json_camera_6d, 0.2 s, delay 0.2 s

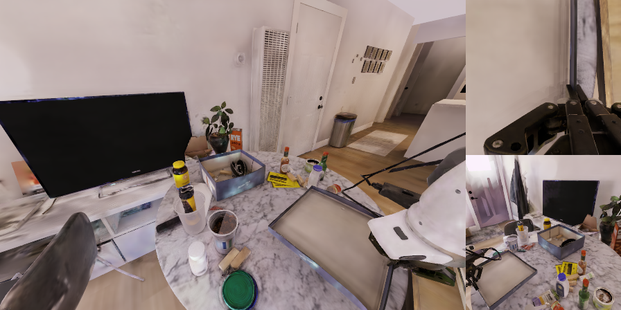R 406 273 369, 28 73 63, 64 35 -68, 3. Camera 531, -3 -90 -44
{"arm": {"position": [0.406, 0.273, 0.369], "rotation": [0.714, -0.595, 0.369, 0.642, 0.346, -0.684], "gripper": 0.003}}

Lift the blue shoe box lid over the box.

{"arm": {"position": [0.405, 0.271, 0.369], "rotation": [0.713, -0.592, 0.375, 0.644, 0.344, -0.683], "gripper": 0.000}}
